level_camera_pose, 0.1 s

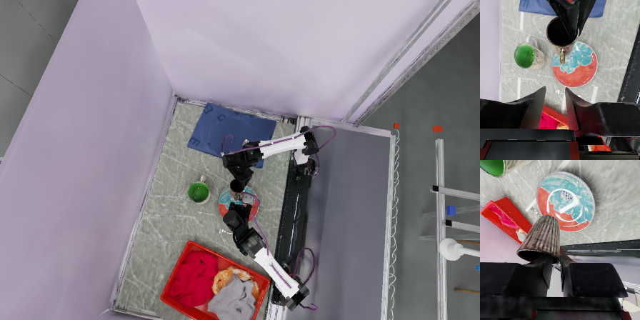R 7 1262 245, -22 92 -33, 73 38 56, 14. L -26 1200 117, -15 72 68, 96 27 -7, 42. Camera 1460, 0 96 28, 100 0 0
R502815311478592467573538556014 L494800279485572568596527493042

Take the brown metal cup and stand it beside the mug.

R498815309474590466572542556000 L494800279485572568596526493043
